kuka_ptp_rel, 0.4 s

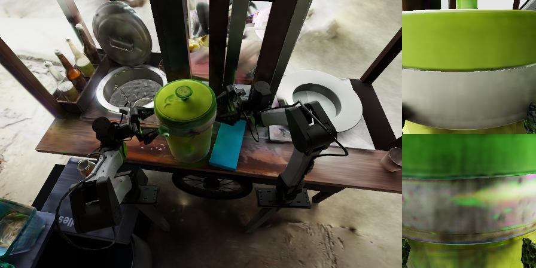R joints 21 99 47 55 -83 8, 273 -28 228, -23 97 0, 97 22 -9, 91. L joints 14 48 13 51 81 -15, 210 189 249, 38 -93 4, -93 -38 0, 94. Camera -251 -3 855, 55 4 -83, 3 -100 -3

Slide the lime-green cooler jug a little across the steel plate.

R: PTP_REL {A1 0.00, A2 -0.48, A3 0.10, A4 -1.45, A5 0.13, A6 -0.44}
R: GRIP(90.2)
L: PTP_REL {A1 0.51, A2 1.35, A3 -0.58, A4 5.13, A5 0.57, A6 -2.97}
